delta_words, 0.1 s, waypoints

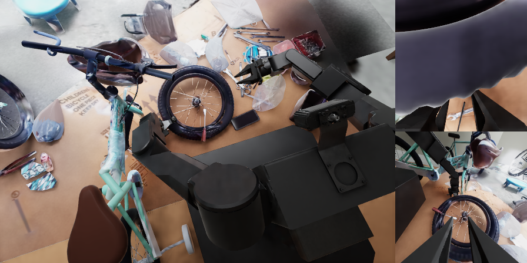R 177 756 486, -93 29 -25, -30 -17 94, 27. L -194 1056 335, 7 100 5, 51 0 -86, 38. Camera 1075, 0 95 31, 100 0 0

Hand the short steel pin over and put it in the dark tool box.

R down 1 tipaway 0 close 1 L down 4 away 6 tipaway 1 close 1
